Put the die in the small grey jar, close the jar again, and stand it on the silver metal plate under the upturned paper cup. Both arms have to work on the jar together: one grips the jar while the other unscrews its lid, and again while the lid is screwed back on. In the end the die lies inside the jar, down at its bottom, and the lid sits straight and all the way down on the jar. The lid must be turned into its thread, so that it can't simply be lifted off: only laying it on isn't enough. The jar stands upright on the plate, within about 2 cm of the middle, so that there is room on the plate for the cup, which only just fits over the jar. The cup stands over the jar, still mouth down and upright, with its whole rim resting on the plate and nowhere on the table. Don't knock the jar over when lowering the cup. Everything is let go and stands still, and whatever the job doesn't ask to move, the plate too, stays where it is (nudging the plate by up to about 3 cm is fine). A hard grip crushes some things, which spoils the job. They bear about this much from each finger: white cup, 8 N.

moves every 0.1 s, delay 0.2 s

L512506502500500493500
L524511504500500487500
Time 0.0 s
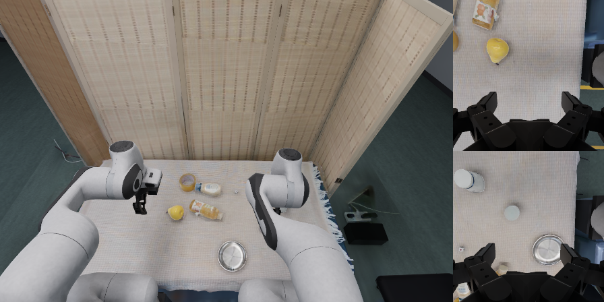C548 R550709361500600496494496400085e544622245 L423709366501600496497496400085e419621251

L537518506500500480500
L545524507500501476500
L536523505499501480500
R501506501 L537525505499501479500
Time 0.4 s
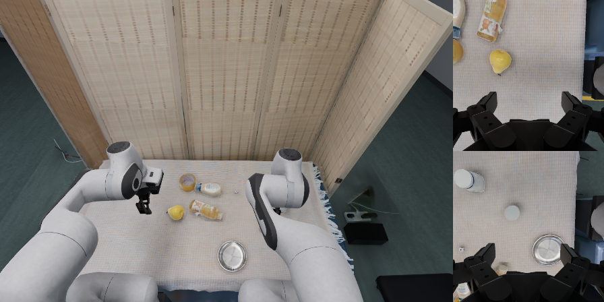C548 R550709361500600496494496400085e544622245 L431710367515599498497498400085e417621252

R501511503 L540525506499501478500
R501512503 L534521506499501481500
R502521504 L536523506499501480500
R503530505 L539523507499501478500
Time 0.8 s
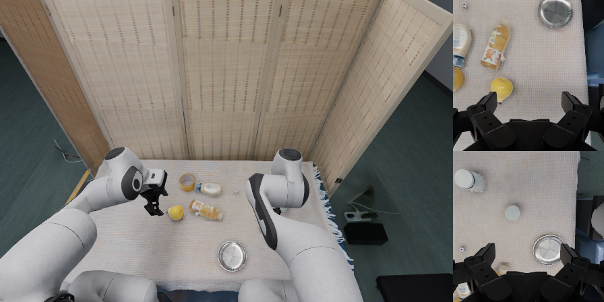C548 R550709361500600497494497400085e544622245 L442716369535594497497498400085e413619257

R503530505499501500500 L533520506500501482500
R504536506 L534523506500500481500
R505540507 L538524507500500479500
R504535506 L532521506500500482500
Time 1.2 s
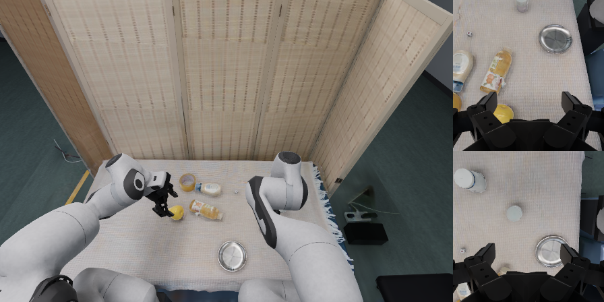C548 R551714362499600498493498400085e544620248 L452720370553585496496498400085e410617264

R505539506499501500500 L533524506499501482500
R505541507 L536525507499500481500
R505536506 L531521507500500484500
R505539506500500499500 L533524508500500483500
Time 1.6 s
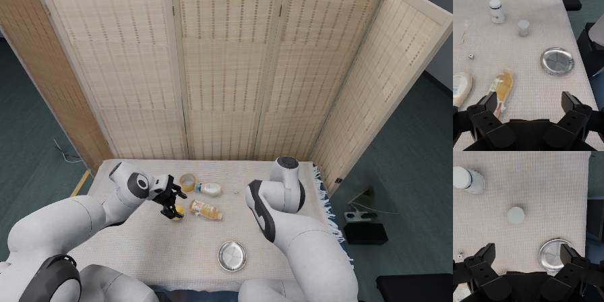C548 R551723365499600498492498400085e544618254 L463724371570572496496498400085e409615273

R505541506 L536525510500500481500
R504536505 L530520510500500484500
R505539504499500499500 L533522510499501482500
R506542506 L536523512499501480500
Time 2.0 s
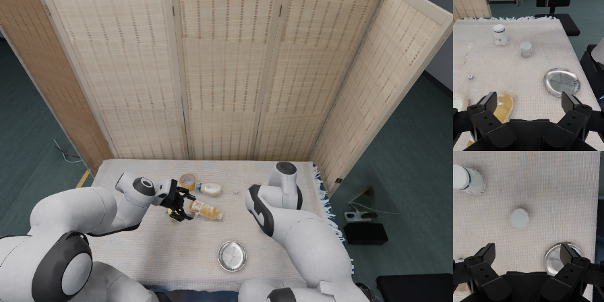C548 R552732367499600500491500400085e544616261 L473729371582557497497499400085e412614285

R506536505 L531519511500501483500
R506539505499500499500 L533524512500501483500
R506542506 L537525513500500481500
R506536504 L531521512501500483500
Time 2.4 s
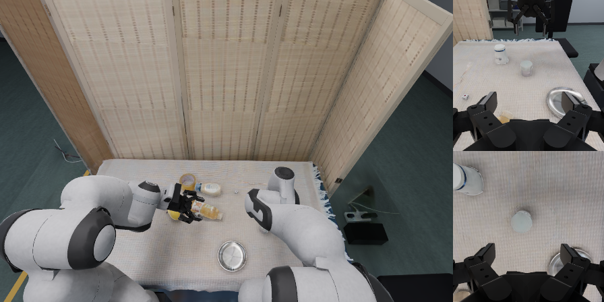C548 R553741369499600500491500400085e545614270 L482733373591541496497499400085e419615299

R505536503499500499500 L531524511501501483500
R505534503 L530524511501501484500
R505531503 L531522511501500484500
R504525501 L525520509500500488500
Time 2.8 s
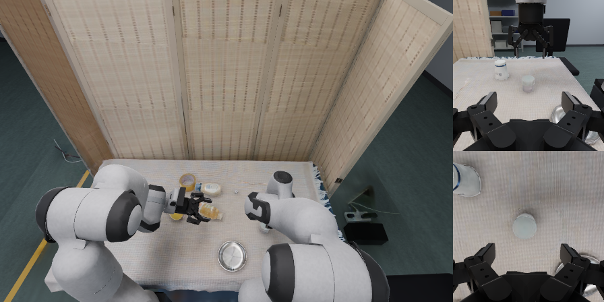C548 R554749371499600501490501401085e546614279 L491737374597523496496499400085e428620314

R504522501 L522518508500500490500
R503518501 L518514508501500491500
R503515501 L516510508501499491500
R503514501 L513509507501499491500
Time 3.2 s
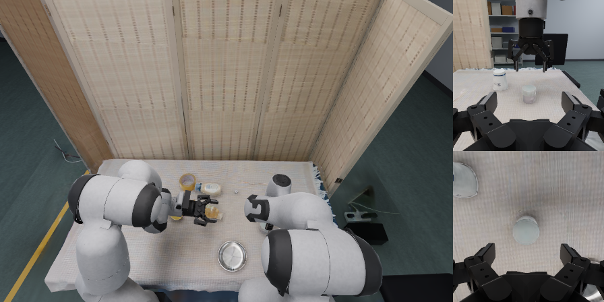C548 R555754372500600500489500401085e546614285 L498741375599513495495499400085e435626324

R503513501 L511509506501499492500
R503513502 L510509506501498493500
R503513502 L510509507501498493500
R503513502499500500500 L510508506501498493500
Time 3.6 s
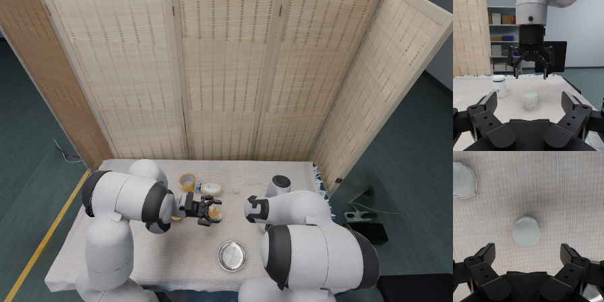C548 R555756372500600500489500401085e546614287 L502743376600507495495499400085e438629329

R503511502 L507507506501499494500
R503510502 L505506505501499495500
R502508502 L502505505501498497500
R502507502 L501504505501498497500
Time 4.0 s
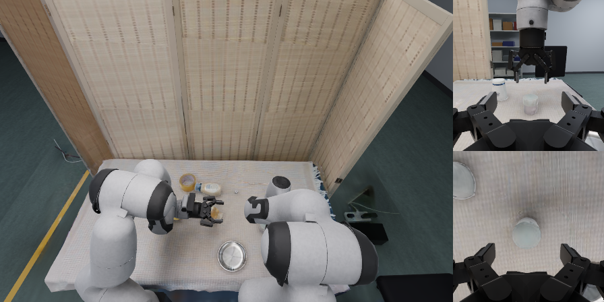C548 R555757372500600500489500401085e546614289 L504744376600503495495499400085e440632332

R502507502 L501503505501498498500
R502507502 L501503504501498498500
R501507502 L501503503
R501506502 L501503502
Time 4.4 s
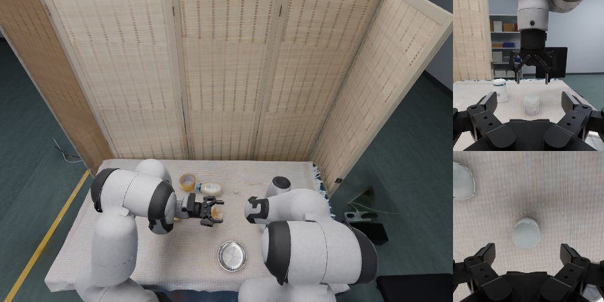C548 R555758372500600500489500401085e546614290 L504744377600502496496500400085e440633333

R501503502 L501502501
R500501501
hold
R499498499
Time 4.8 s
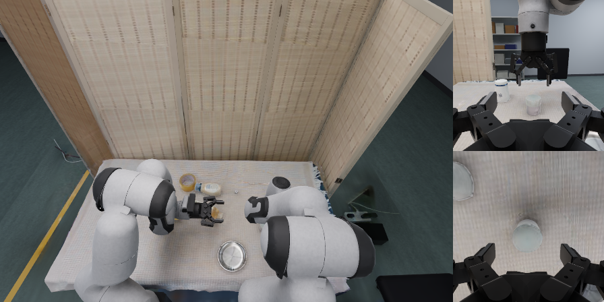C548 R556760372500600499489499401085e547615292 L504745377600500497497500400085e440634334

R499498499
R499498499
R499498499
R499498499
R499498499
R499498499
R499498499
R499508499
R499516499
R499522499
R499527497
R499528496
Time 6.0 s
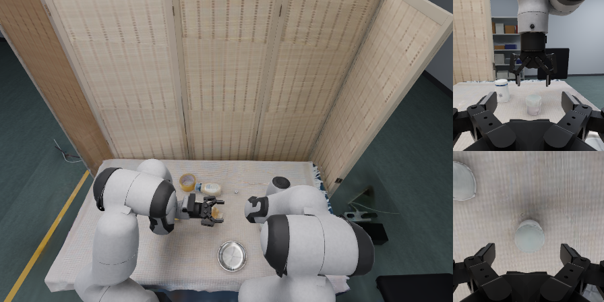C548 R556761373500600501489501401085e547615294 L504745378600500497497500400085e440634335

R499526497
R499522497
R499519498
R499517499
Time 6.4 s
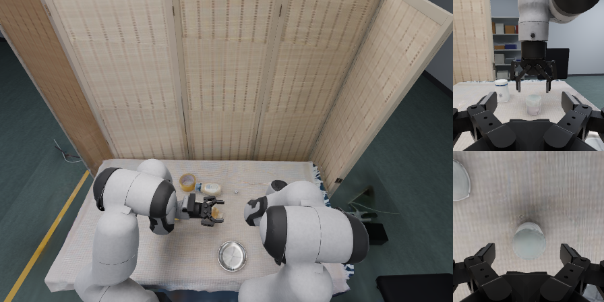C548 R556766373500600500490500401085e547616300 L504745378600500497497500400085e440634335

R498517499
R498516500
R498513500
R498511500
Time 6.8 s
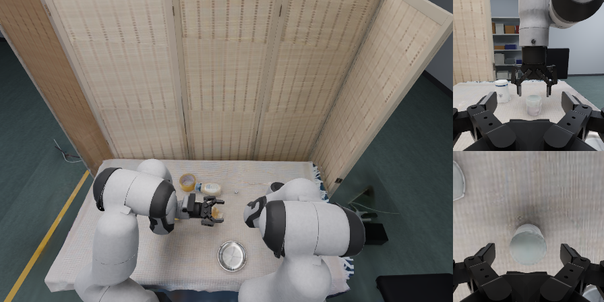C548 R556769372500600500490500401085e547617303 L504745378600500497497501400085e440634334

R498508500
R498507501
R498507501
R498507501
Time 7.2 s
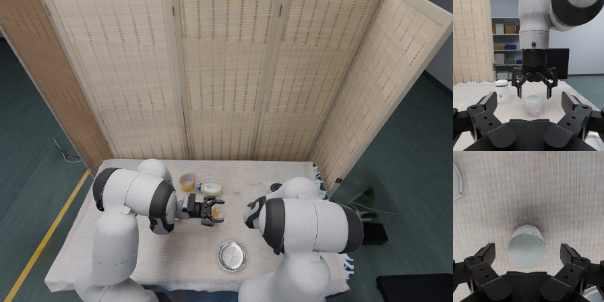C548 R556770372500600500490500401085e548617305 L504745378600500497497501400085e440634334

R498506501
R498505501
R498503502
R498501502
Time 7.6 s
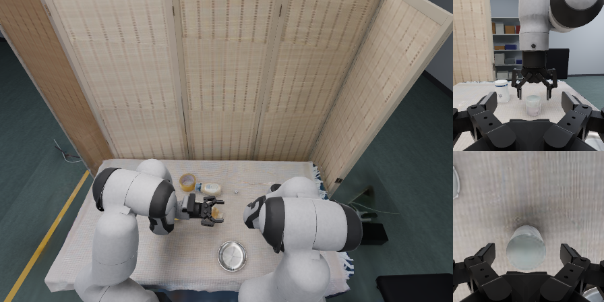C548 R556772372500600500489500401085e548618306 L504745377600500497497500400085e440633334

R499499502
R499499501
hold
hold
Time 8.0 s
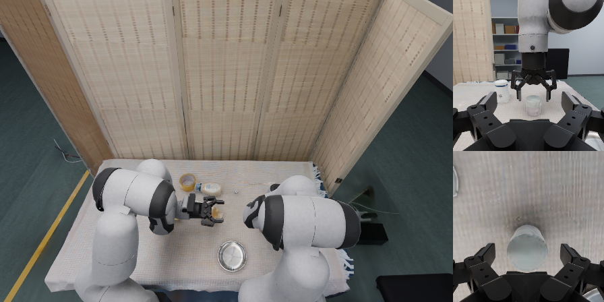C548 R556772373500600500489500401085e548618307 L504745377600500497497500400085e440633334

hold
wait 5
R500499499500500500460
R500499499500500500460
R500499499500500500460
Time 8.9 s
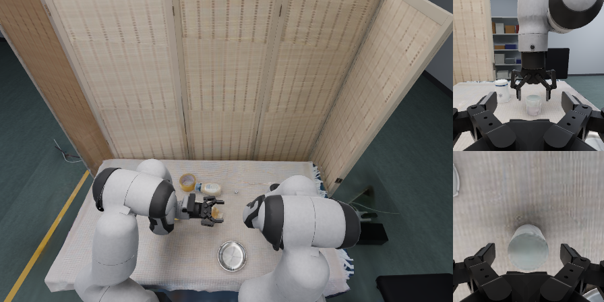C548 R556772373500600500489500401083e547618307 L504745377600500497497500400085e440633334

R500499499500500500460
R500499499500500500460
R500499499500500500460
R500499499500500500460
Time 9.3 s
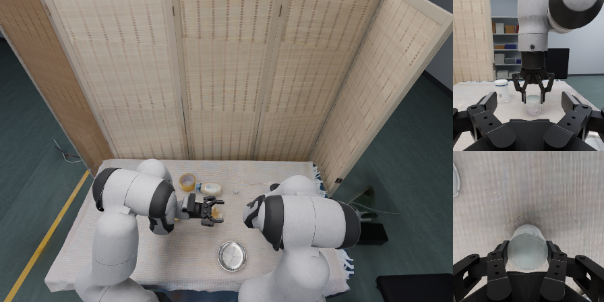C548 R556772373500600500489500401048e547618307 L504745377600501497497500400085e440633334

R500499499500500500460
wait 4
R499489499
R499478499
R492465500
R485454502
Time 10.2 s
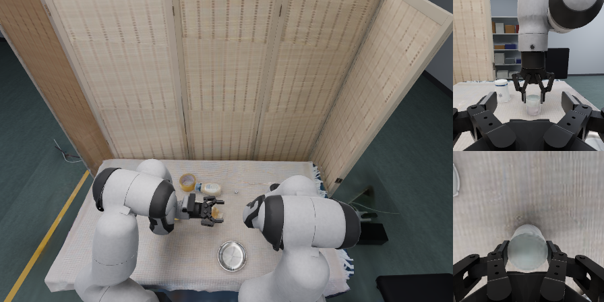C548 R555772372500600499489499401048e547617304 L504745377600501497497500400085e440633334

R483455503
R478455504
R475457504
R475462503
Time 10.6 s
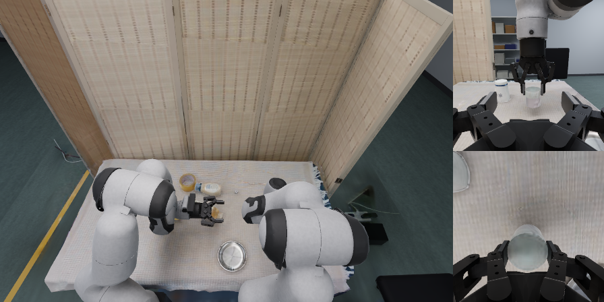C548 R551760373499600499491499400048e546615294 L504745377600501497497500400085e440633334

R474461504
R473460506
R476463506
R476463507 L512500500
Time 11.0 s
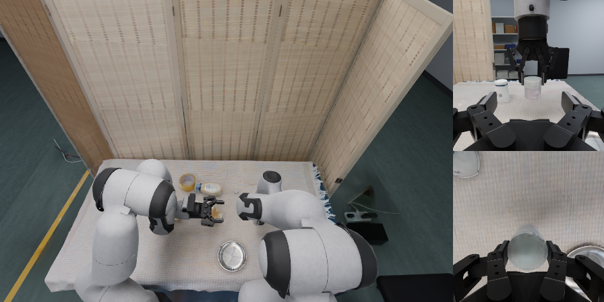C548 R543750374499600499491499400048e545614284 L504745377600501497497500400085e440633334

R477463506 L524500500
R484473505 L539501500
R491482504 L549501500
R498491503 L552501501
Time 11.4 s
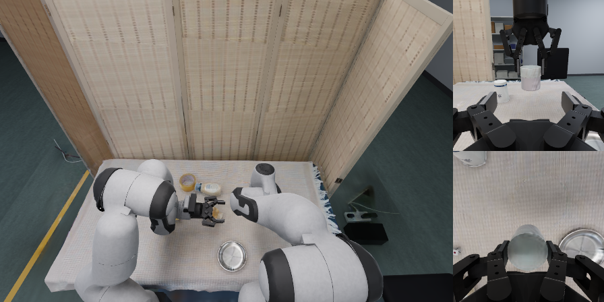C548 R535740375499600500492499400048e544614277 L508745377600501497497500400085e442633333

R501496502 L549501501
R502497502 L543502503
R502497502 L536503505
R502497502 L530504505
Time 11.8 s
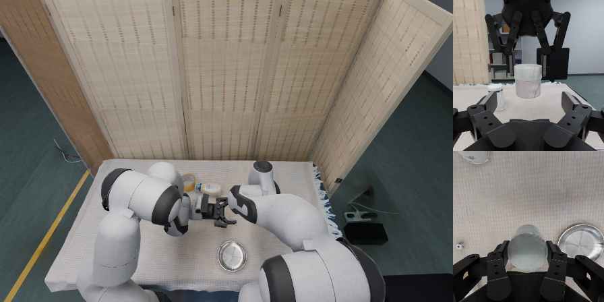C548 R535739376499600500491500400048e544614275 L523744375600501496496501400085e446633331

R502498502 L523505506
R502499501 L520506505
R502500500 L517507505
R502501500 L516508505
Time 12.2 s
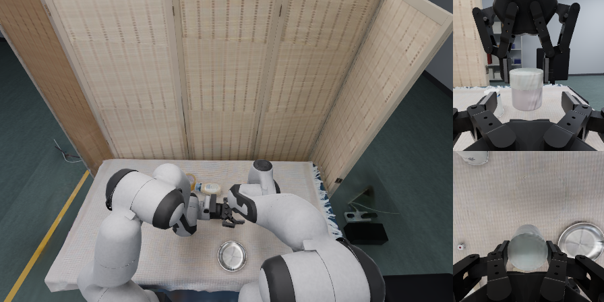C548 R534738376499600500489500401048e544614275 L530743375600501496496501400085e448634330

L516508505
L516509505
L516509505
L515510505
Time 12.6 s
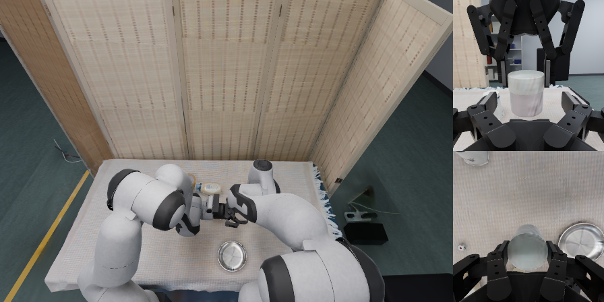C548 R535738376499600500489500401048e544614275 L533742375600501496496501400085e449634330

L512510505
L509510506
L507511506
L506510506
